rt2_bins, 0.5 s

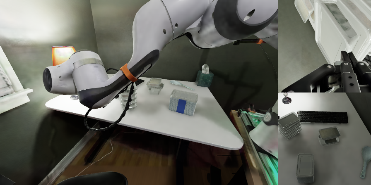R 697 74 166, 1 -91 -42, 38 39 -84, 4. Camera 323 506 414, 43 -78 -45, -87 -48 0

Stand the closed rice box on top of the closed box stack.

0 128 128 128 128 128 128 254
